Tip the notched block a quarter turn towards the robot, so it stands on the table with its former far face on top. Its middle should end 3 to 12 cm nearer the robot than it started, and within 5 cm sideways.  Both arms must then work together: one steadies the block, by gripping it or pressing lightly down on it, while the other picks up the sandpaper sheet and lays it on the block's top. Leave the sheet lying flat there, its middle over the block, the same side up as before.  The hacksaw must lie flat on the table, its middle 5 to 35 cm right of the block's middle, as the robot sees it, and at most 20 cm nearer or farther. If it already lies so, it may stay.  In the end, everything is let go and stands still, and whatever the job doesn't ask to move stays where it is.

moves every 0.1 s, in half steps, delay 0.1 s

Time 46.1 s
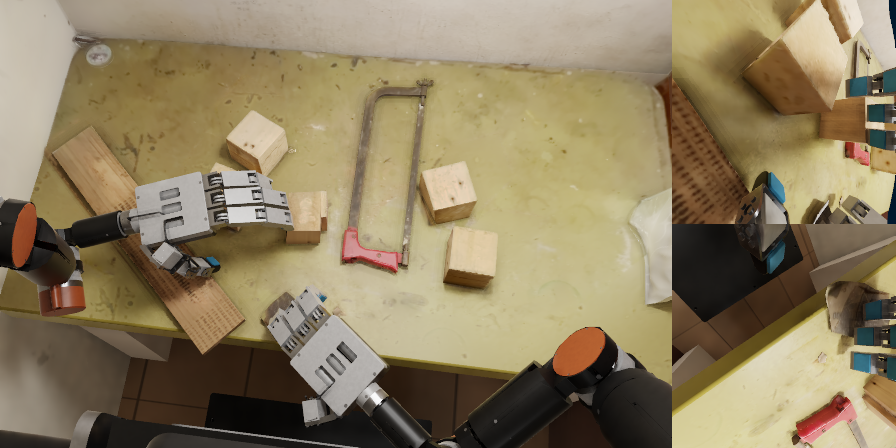C569 R491789291521597512521508402109e585734283 L450780343525596510572475565116e389702321

R502510498510500499500
R500508500510498499500
R500506500508500499500
R502506500508500497500
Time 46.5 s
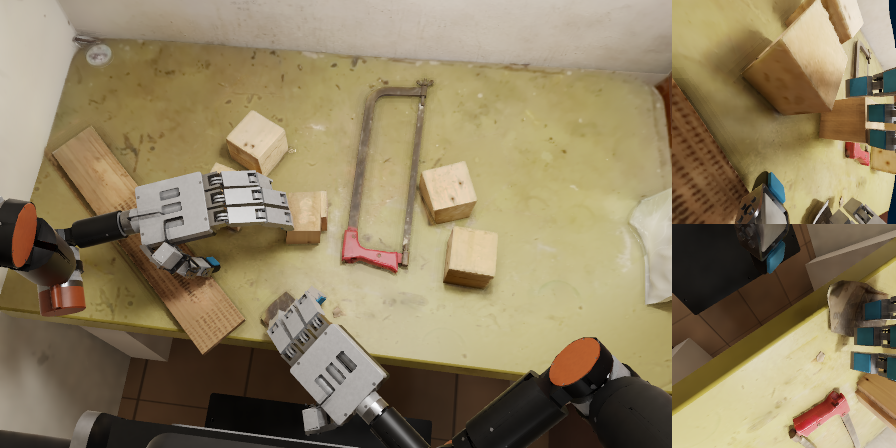C569 R491790291521596520521515403109e584738280 L450780343525596510572475565116e389702321

R502506500508498497500
R502506500e506516487
R500506500506500499500e506520485
R502506498508502499500
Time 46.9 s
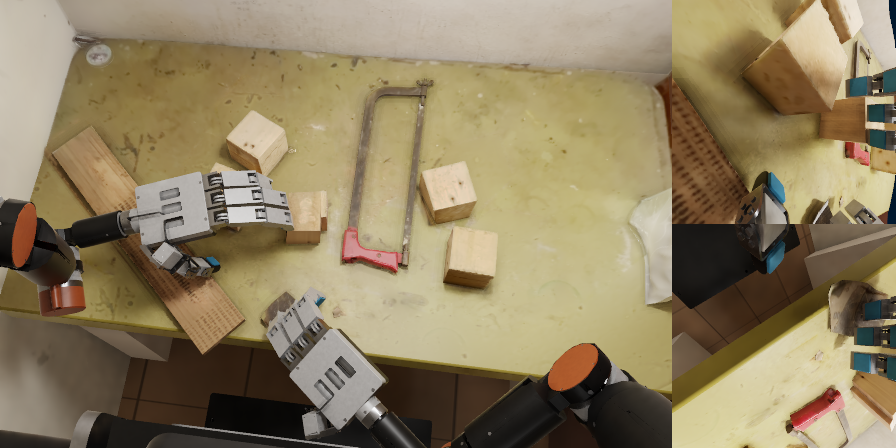C569 R491791291522594525522520405109e584740278 L450780343525596510572475565116e389702321

R502506500508500499500
R500506500508500499500
R500506500510500499500
R502506500510498499500
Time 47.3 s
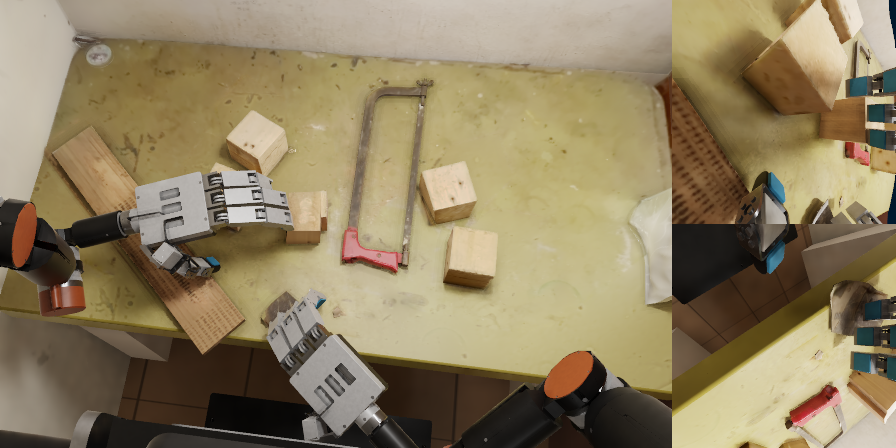C569 R492792291522592531522526406109e583742276 L450780343525596510572475565116e389702321

R502506500506500499500
Re505512489
Re507510493
hold
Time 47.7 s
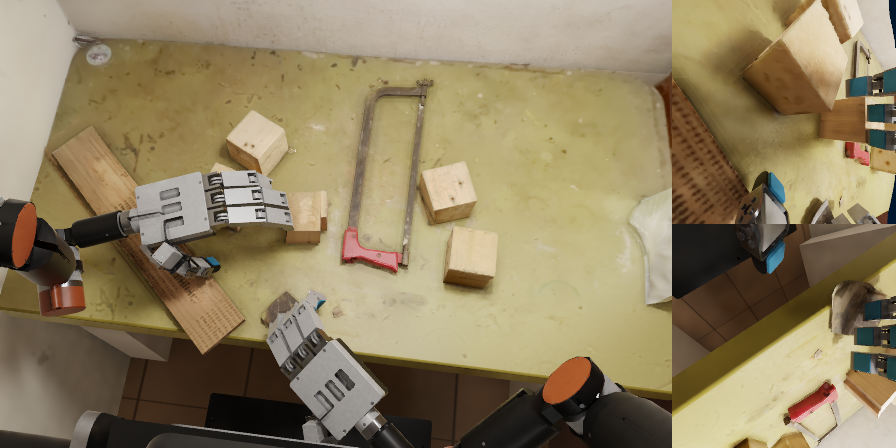C569 R492793291523591534522530407109e583743274 L450780343525596510572475565116e389702321

hold
hold
R496500513508500499487
R491502523516500500487
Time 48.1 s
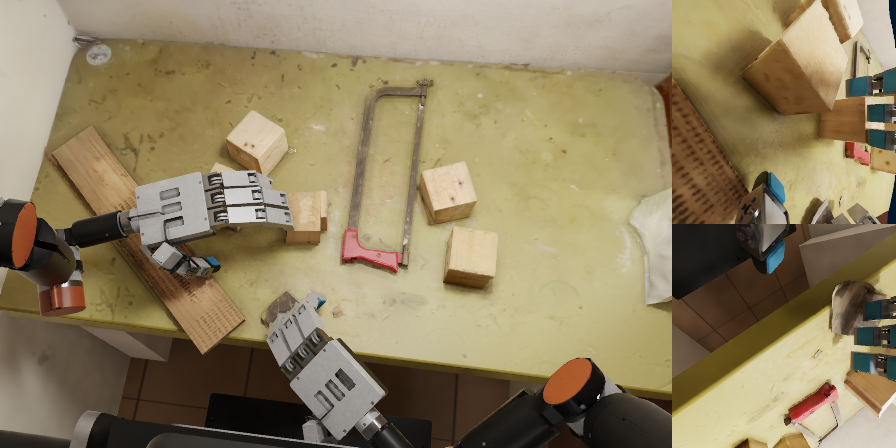C569 R491792292523591535522531407103e583744274 L450780343525596510572475565116e389702321

R491502525518500502500
R494502517512500501500
R490502513514502502487
R482502516521502504487
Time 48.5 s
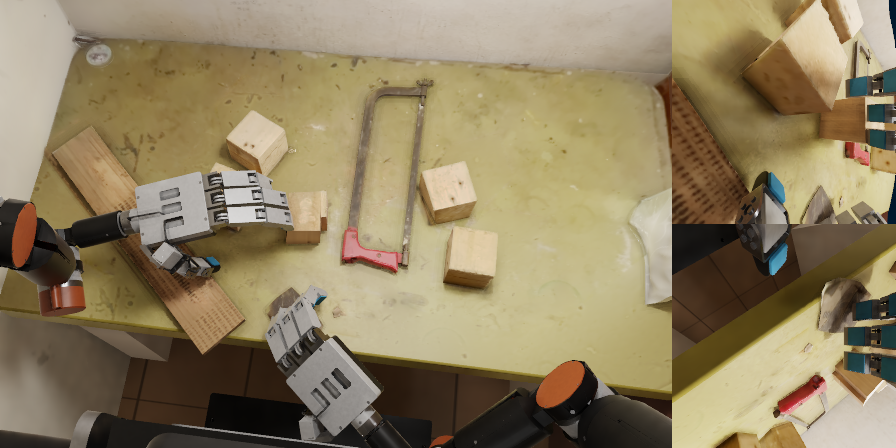C569 R490793296522586545521541411089e581745273 L450780343525596510572475565116e389702321

R485502510514500502500e489518477
R485502510511500505488e493518479
R486506518513502508487
R490502513511502505500
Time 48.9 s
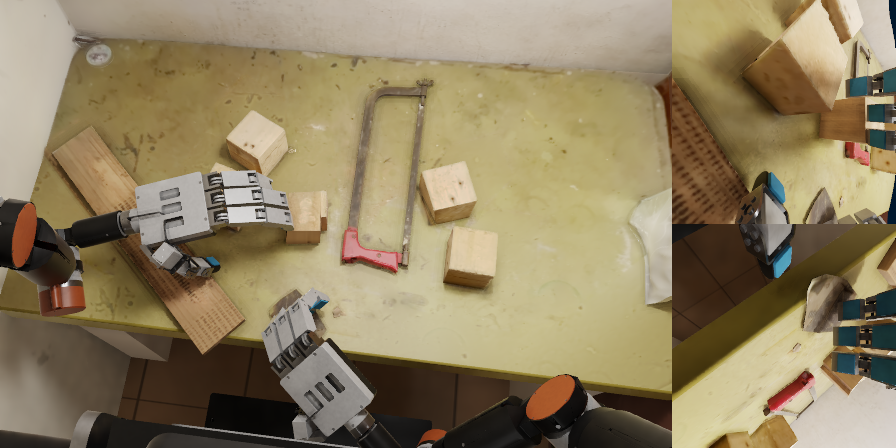C569 R487793298520582554520551416071e578747269 L450780343525596510572475565116e389702321

R488502514506500503489
R484500518507500505488
R484500516503498510490
R486504514498496514493
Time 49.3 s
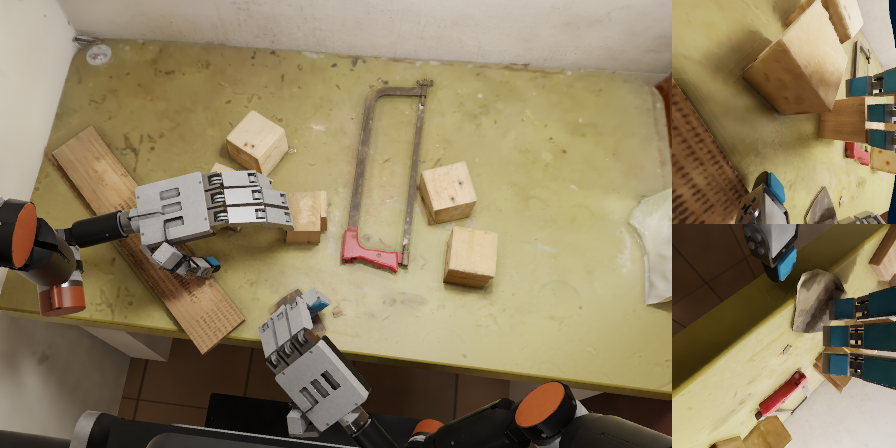C569 R483793302515579559517557420051e574748266 L450780343525596510572475565116e389702321

R487504506496496515491
R488504497496496513494e500512486
R485504496495496511491e500512486
R488504499495498509493
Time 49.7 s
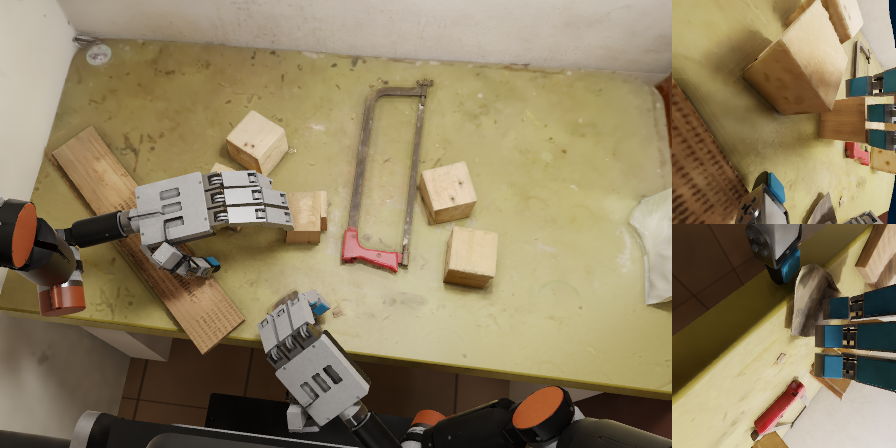C569 R480793303505581558513557419034e573749265 L450780343525596510572475565116e389702321

R491504493495498509500
R494504485493496507500
R494504481495496505500
R496504482497498504500
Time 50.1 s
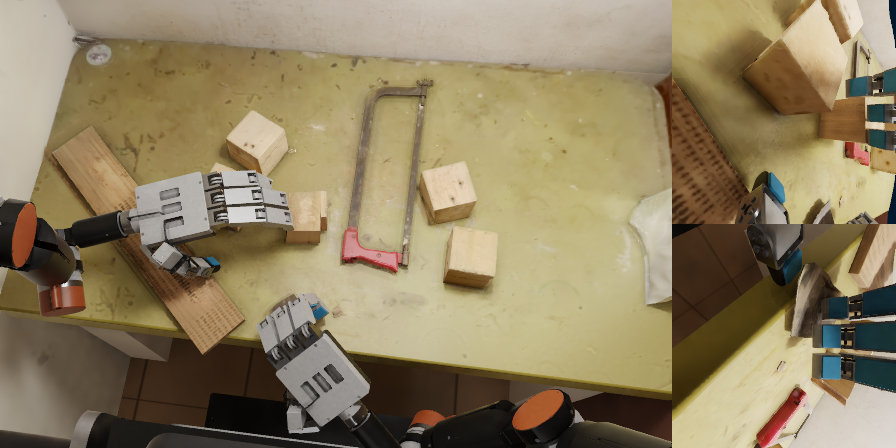C569 R479793302500583555511555417030e573750264 L450780343525596510572475565116e389702321

R492504485497498504495
R491502491496498502495
R490500499496498500496e501504496
R500500500500500500492
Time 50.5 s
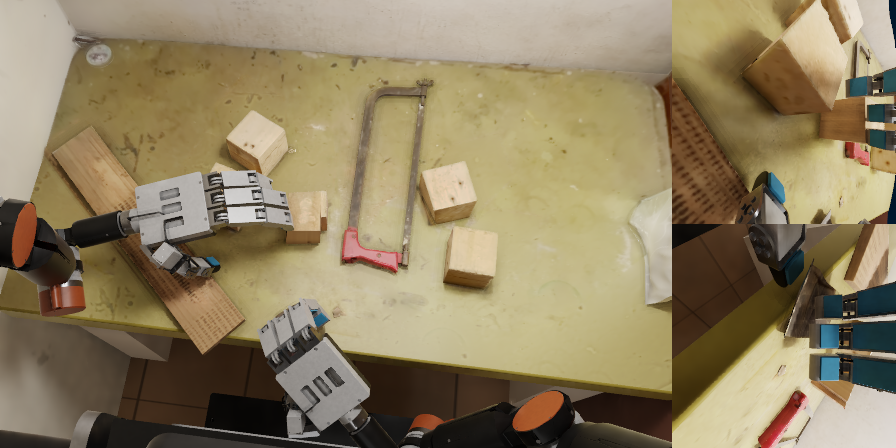C569 R478793300497584554511554416018e573750264 L450780343525596510572475565116e389702321

R500500500500500500500
R496502499
hold
hold
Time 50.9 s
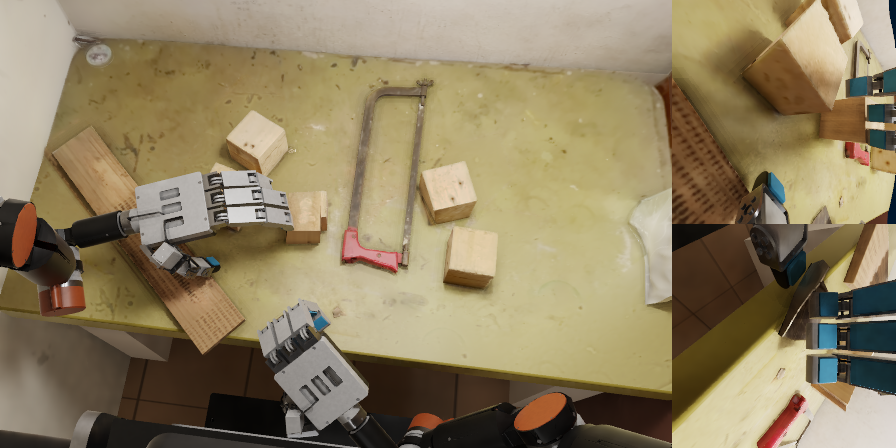C569 R477793300497585553512553416013e574751263 L450780343525596510572475565116e389702321

hold
hold
hold
hold
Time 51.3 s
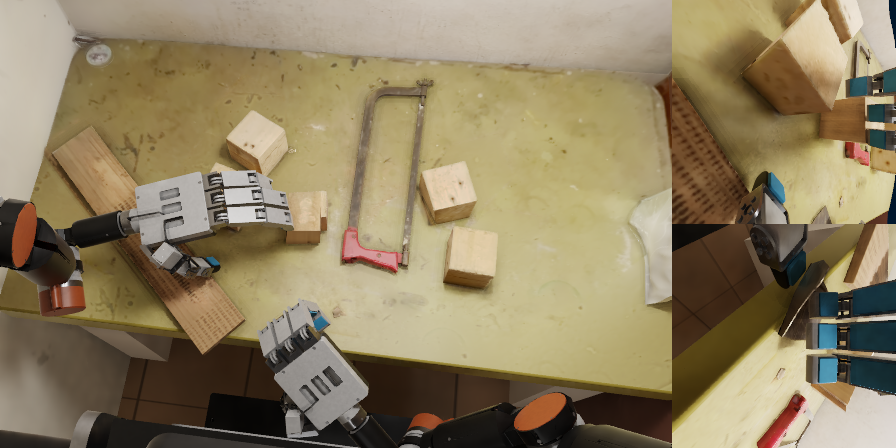C569 R477793300497585553512553416013e574751263 L450780343525596510572475565116e389702321

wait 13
R500500500500500500494
R498500500500500500494
R496498500500500500495
R496496500
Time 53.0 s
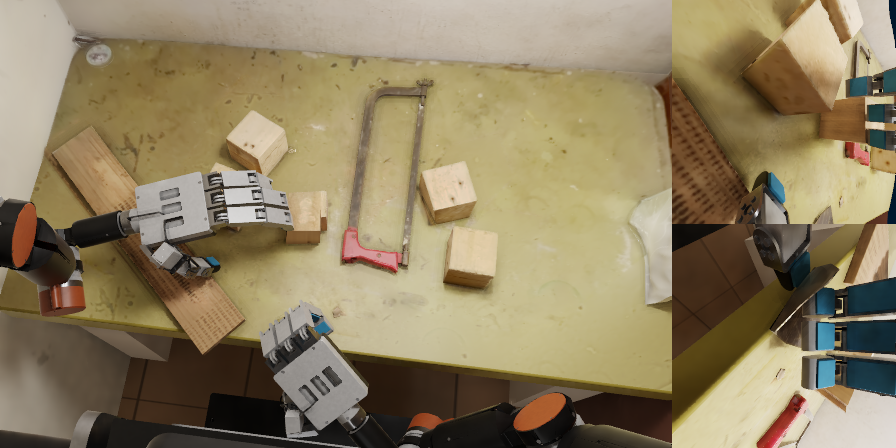C569 R477793300497585553512553416001e573751263 L450780343525596510572475565116e389702321

R496494500
R496494502
R498496502
hold
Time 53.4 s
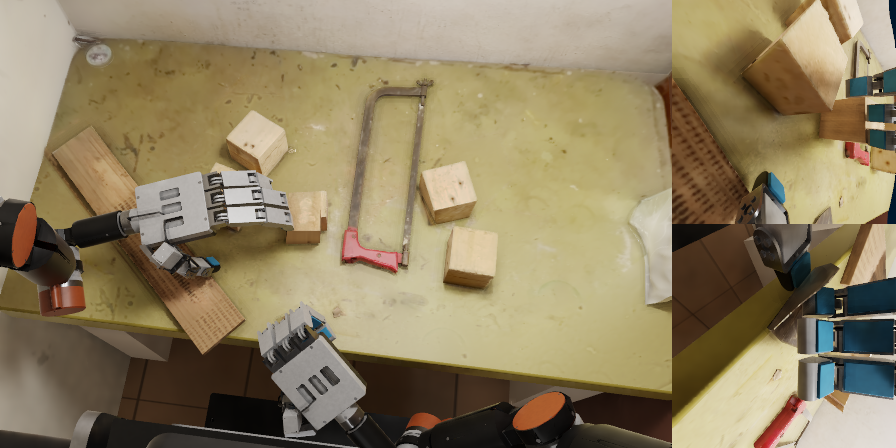C569 R476792300497585553512553416000e573750263 L450780343525596510572475565116e389702321

hold
hold
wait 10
R500488500
R500476500
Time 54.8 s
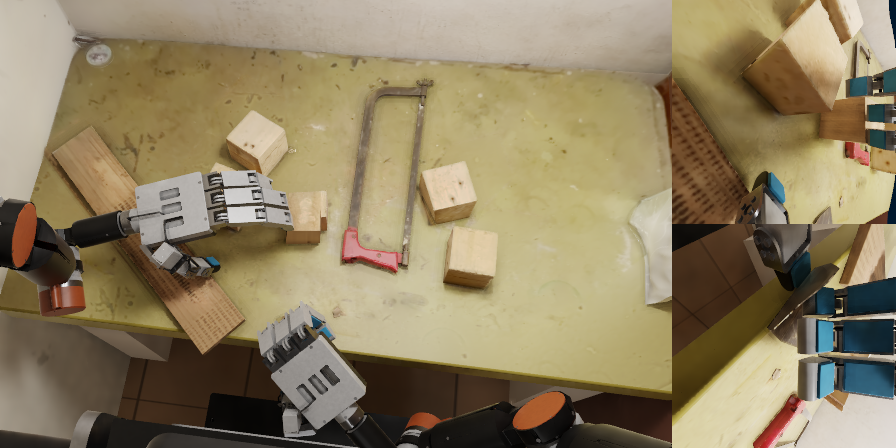C569 R476792300497585553512553416000e573750264 L450780343525596510572475565116e389702321

R500474500
R500482500
R500480500
R500474500
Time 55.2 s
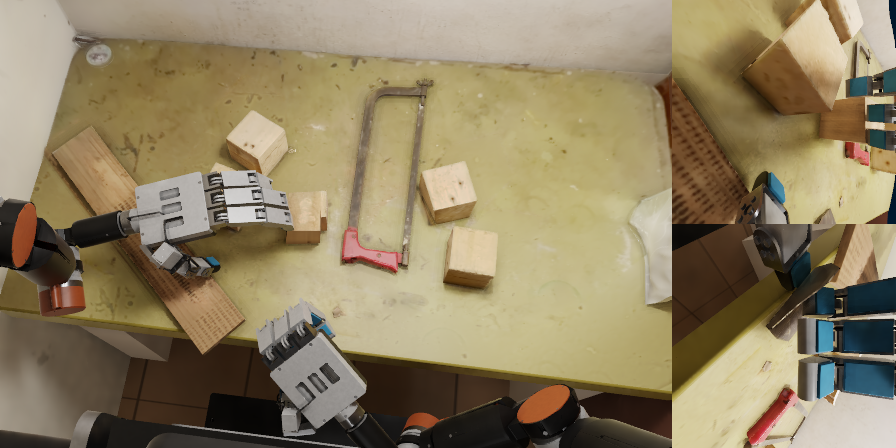C569 R476786300497585553512553416000e575749266 L450780343525596510572475565116e389702321

R500472500
R500472500e514502502
R500472500e514504500
R502486500
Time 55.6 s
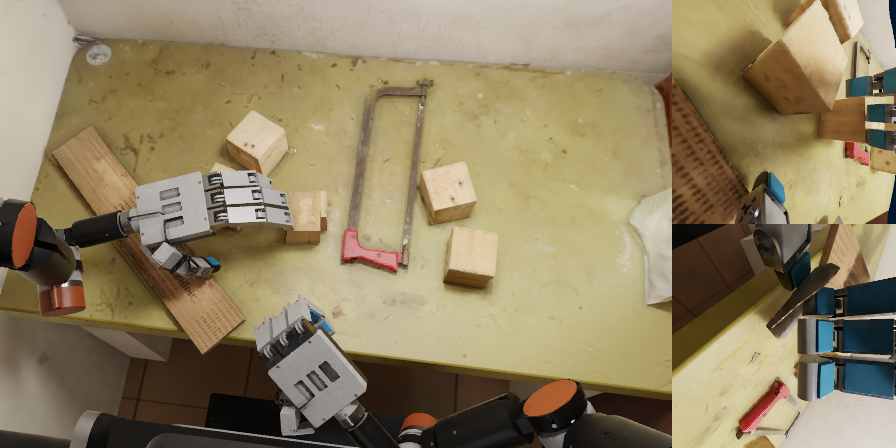C569 R476780300497585553512553416000e577748268 L450780343525596510572475565116e389702321

hold
hold
hold
R503492508
R506484517
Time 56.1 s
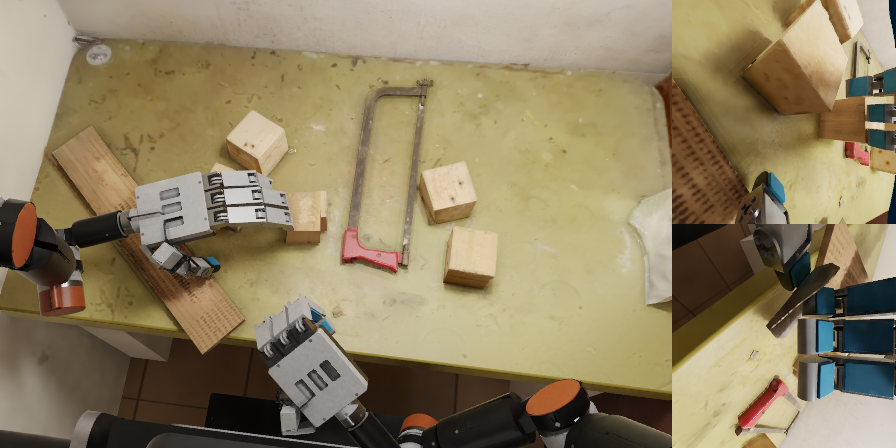C569 R477779300497585553512553416000e578748268 L450780343525596510572475565116e389702321

R509482521498500502500
R508482519
R508482519498502502500
R509482521
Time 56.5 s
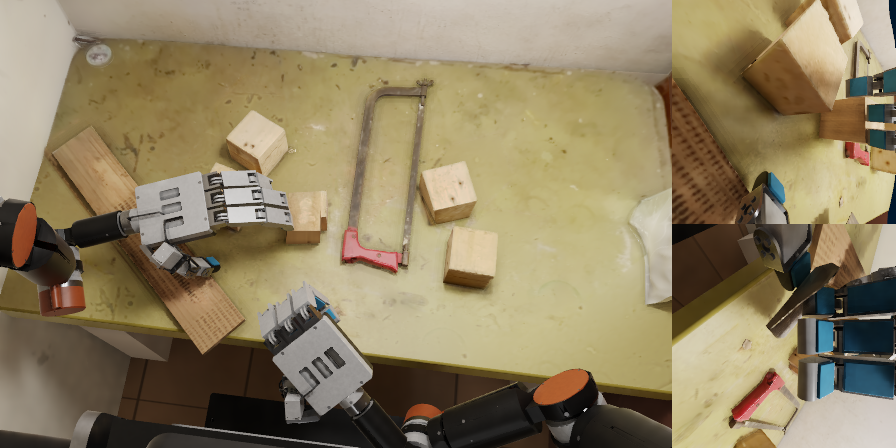C569 R478775304496585552511552415000e580746271 L450780343525596510572475565116e389702321

R506486515
R506486515
R508484519498500502500
R509482521
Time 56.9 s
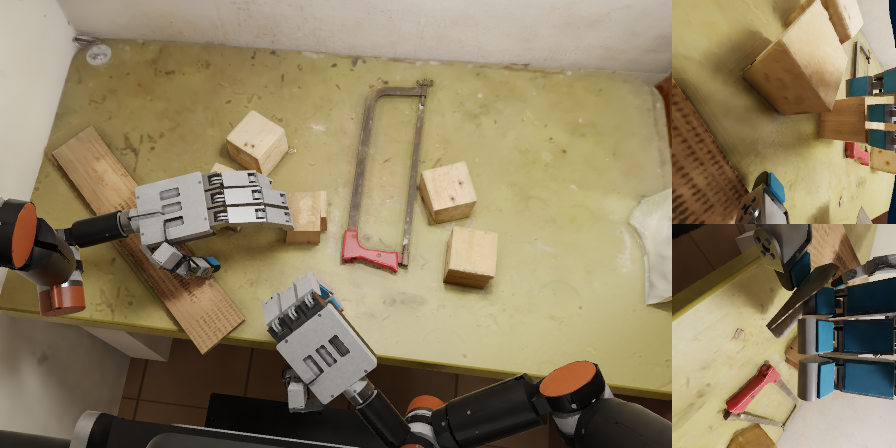C569 R480772308496586552510552415000e582744274 L450780343525596510572475565116e389702321

R508482519
R508482519498502500500
R509482521
R506486515
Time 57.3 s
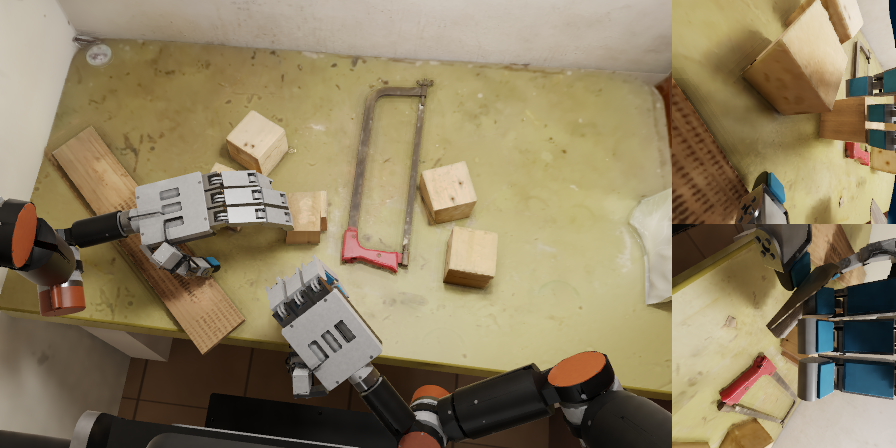C569 R481768312495586551509551414000e585742277 L450780343525596510572475565116e389702321

R506486515500500502500
R506482517
R508482519498502502500
R509482521
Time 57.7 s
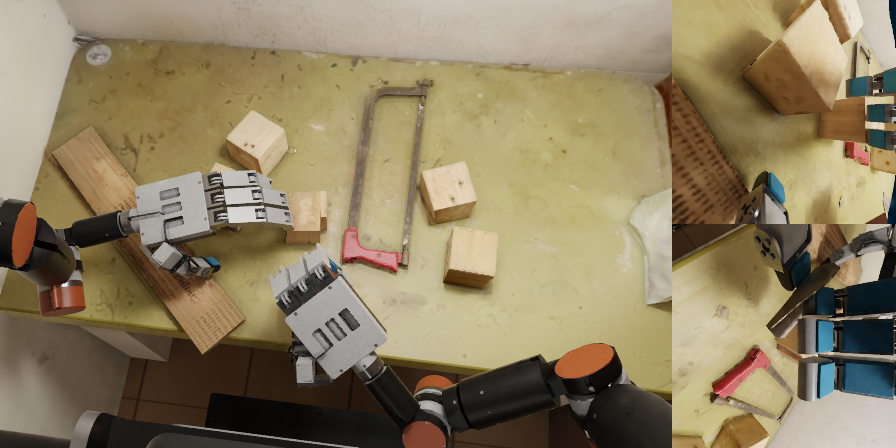C569 R483765316495586550508551414000e587739280 L450780343525596510572475565116e389702321

R509482521
R508480519498500502500
R506486515
R506486515e502476518
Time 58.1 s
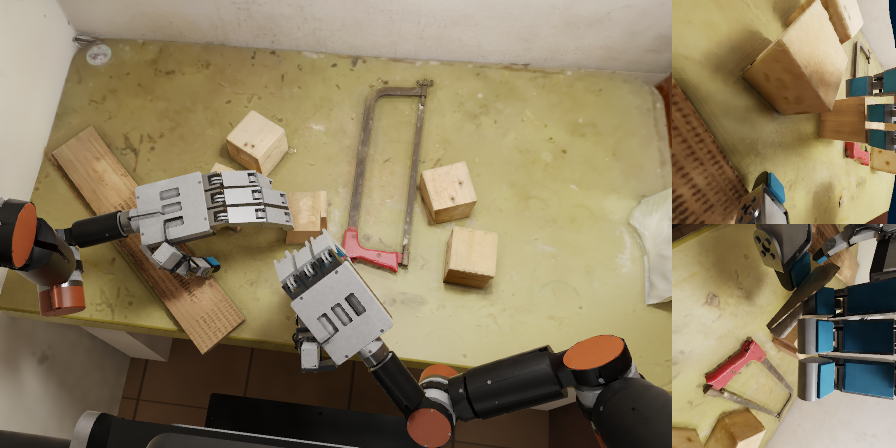C569 R484761320494587549507550413000e589736282 L450780343525596510572475565116e389702321

R508484519e502472520
R508480519498500502500
R508482519
R509482521
